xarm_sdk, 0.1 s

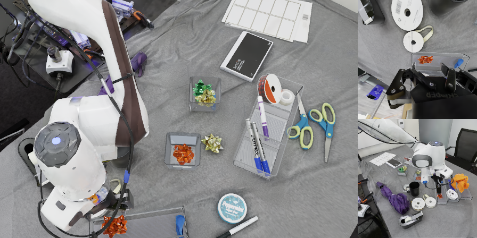R 614 -454 102, 10 -10 -99, 64 77 -1, 80. Camera 832 -431 847, -31 34 -89, 75 66 0
arm.set_servo_cartesian([614.3, -453.7, 101.7, -179.5, 7.9, 140.2])
arm.set_gripper_position(779)

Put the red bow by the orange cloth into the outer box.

arm.set_servo_cartesian([616.4, -454.6, 88.7, -179.7, 9.4, 140.1])
arm.set_gripper_position(774)
